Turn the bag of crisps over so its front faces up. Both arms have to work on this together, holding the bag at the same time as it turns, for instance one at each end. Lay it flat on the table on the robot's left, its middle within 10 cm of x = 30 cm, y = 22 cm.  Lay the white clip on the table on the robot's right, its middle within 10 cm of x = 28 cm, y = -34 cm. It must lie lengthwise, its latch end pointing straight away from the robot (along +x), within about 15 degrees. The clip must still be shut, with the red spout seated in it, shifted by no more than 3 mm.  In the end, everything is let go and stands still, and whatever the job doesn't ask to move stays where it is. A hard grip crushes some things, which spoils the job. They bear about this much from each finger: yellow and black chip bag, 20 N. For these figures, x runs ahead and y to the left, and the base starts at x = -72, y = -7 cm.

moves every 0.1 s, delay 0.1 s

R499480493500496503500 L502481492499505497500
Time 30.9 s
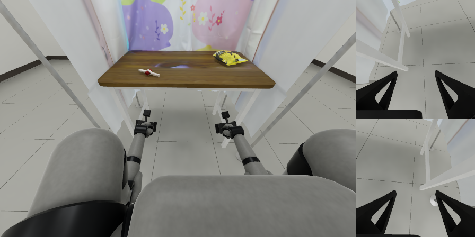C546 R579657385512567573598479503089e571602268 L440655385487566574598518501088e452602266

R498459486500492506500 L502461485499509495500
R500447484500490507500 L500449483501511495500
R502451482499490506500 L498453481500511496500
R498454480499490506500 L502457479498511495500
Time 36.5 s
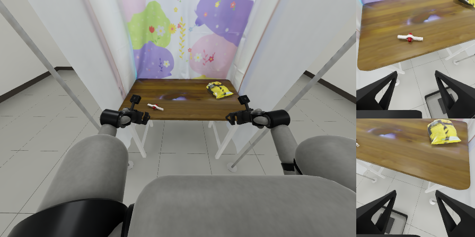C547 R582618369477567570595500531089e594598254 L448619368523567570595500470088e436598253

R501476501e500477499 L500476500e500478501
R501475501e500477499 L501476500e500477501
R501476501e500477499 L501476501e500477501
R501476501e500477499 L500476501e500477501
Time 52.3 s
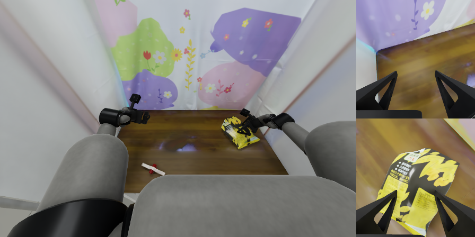C547 R604645364462586533565499576083e610575263 L448616365523567570595500469088e436597251

R500501498
R500501498
R500506498
R500511499
R490512495500502500500
R478511489499504501500
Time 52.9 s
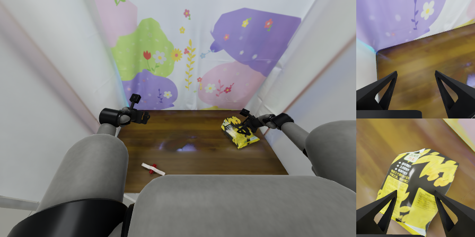C547 R604646365463586534566498575083e610576262 L448616365523567570595500469088e436597251

R466512484499504502500
R464512481499505503500
R476510484499503502500
R477510483499503502500
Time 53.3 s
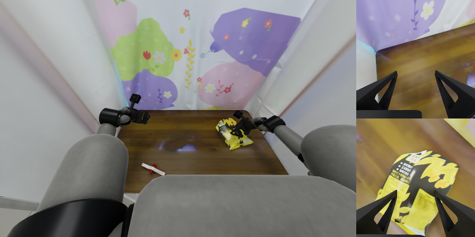C547 R592647362462585537568498573083e609579259 L448616365523567570595500469088e436597251

R473510482499506501500
R470512481498504502500
R467512480498504503500
R468510480498505502500
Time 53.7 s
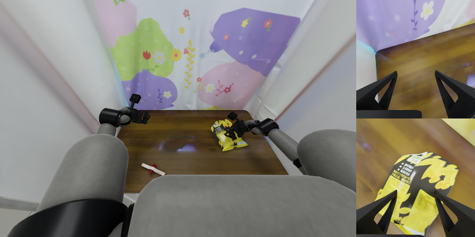C547 R583646359464584542572496569083e607583255 L448616365523567570595500469088e436597251

R467512479497504504500
R468511480497504503500
R467510480498505502500
R466511479498503503500
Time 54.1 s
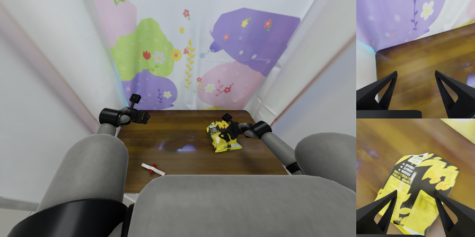C547 R572646356466582545576496565083e604587252 L448616365523567570595500469088e436597251

R468511479498504503500
R468510479498505502500
R467511479497503503500
R469511480497504502500
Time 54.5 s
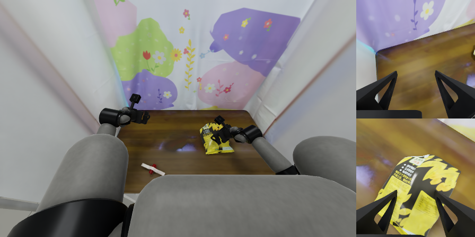C547 R558647351465580548579498562083e599593248 L448616365523567570595500469088e436597251

R472509481498505500500
R470510480498504502500
R471510479497504502500
R472509481498505500500
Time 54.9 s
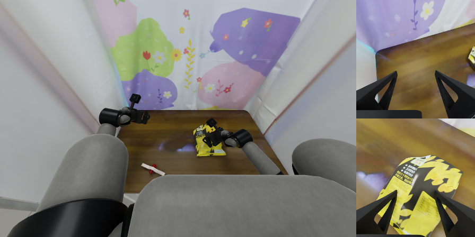C547 R547647348466579551582498557083e592599246 L448616365523567570595500469088e436597251

R470509481497503502500
R471509481498504502500
R473507482499505500500
R471508481498504501500e484506493
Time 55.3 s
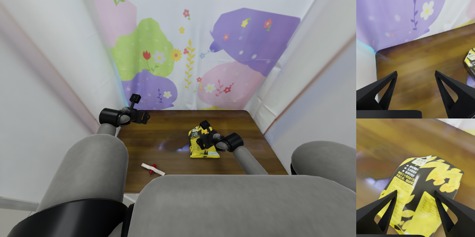C547 R536647344468577555585498553083e585603243 L448616365523567570595500469088e436597251

R473507482498504501500e484505493
R475507485498504501500
R473508483498503502500
R486508487497502500500
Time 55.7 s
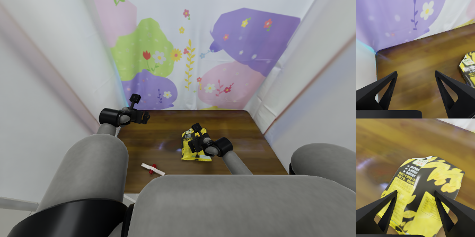C547 R523647339469576558588499548083e577606241 L448616365523567570595500469088e436597251

R489508489497502500500
R488508489498502500500
R486508487497502500500e481504488
R490508488497502500500e482504488
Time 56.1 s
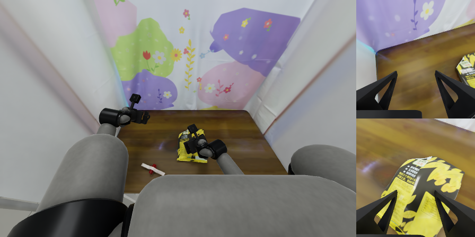C547 R519647338471575559589498545083e572607240 L448616365523567570595500469088e436597251

R490508488497501501500
R491508488497500501500
R492508489
R493508490
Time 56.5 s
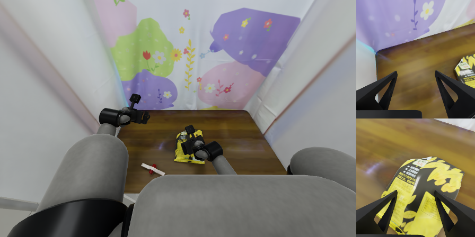C547 R516647337472575560590499544083e567609237 L448616365523567570595500469088e435597251

R492508489497501500500e485501489
R496508490e487501489
R497508489496500501500
R499508490497499500500
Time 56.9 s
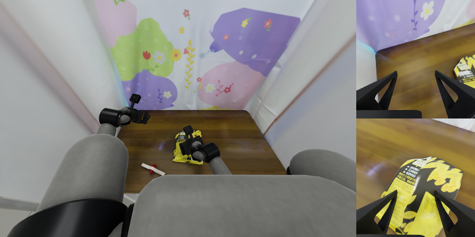C547 R514647337473575561591498542083e564609236 L448616365523567570595500469088e435596251

R499508491497499500500
R499508491497499500500
R499508491497499500500
R499508491497499500500
R499507491497499500500
R500493494497499500500 L506502496497505495500
R500480498497499500500 L512505493494510489500
R504472501495494505500 L512506492492512487500
R508467506494488509500 L512504493493512488500
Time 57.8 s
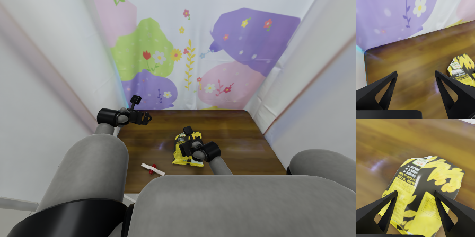C547 R513646333470578555589502546083e565609237 L452619363536568564591488461088e433595251

R516471509494486508495 L513503493492512488500
R515479506492486508495 L514504492491512489500
R513486503490487508500 L515504491491512489500
R515487505491488507500 L515504491491512489500
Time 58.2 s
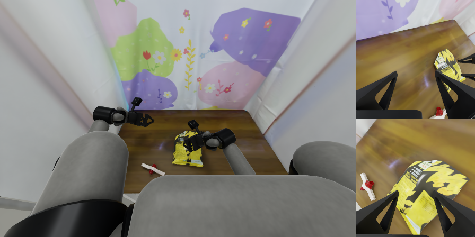C547 R517637333448578534575524562078e578605248 L458622359559566546578465448088e428589254

R514489505489488507500 L515505491489511489500
R516492504487489507500e533473532 L515504492488511490500
R517490506487491506500e530470533 L516503492488510491500
R519490507487493506500 L515503491487509491500
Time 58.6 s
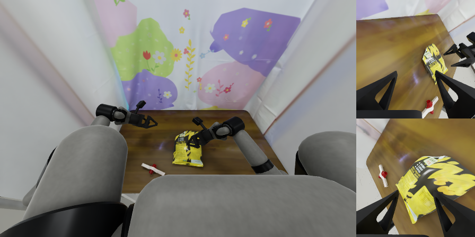C547 R520636332436576511562542566078e587598257 L465625355573563527565448445088e426584259

R518490507485495506500 L517504490486507492495
R518492506484497506500 L517506490485506493495
R517492506484499505500 L520505490484505494495
R515494503484501505500e510472524 L522506490483504495500
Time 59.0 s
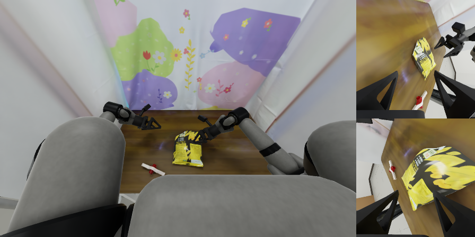C547 R528635333429569487552565555078e595588268 L473630349582557503552427455084e426579268

R514496503484504506500e508477518 L523506490483501497500
R517496506485507505500 L524507490483498498500
R516497506486510505500 L527509488484495500500
R513497505488512506500 L527511488485494501500
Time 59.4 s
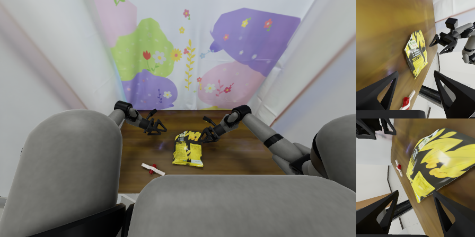C547 R533637332423560478551578536078e596582274 L480633345584554492550418472083e430578274

R506495506494508504500 L519505493491496500500e511507503
R504498501495507504495e503499497 L518506492493495501495e513513498
R504497502496509505495e503501495 L513508492493493504495
R510501504496510502500 L517506492493493502500
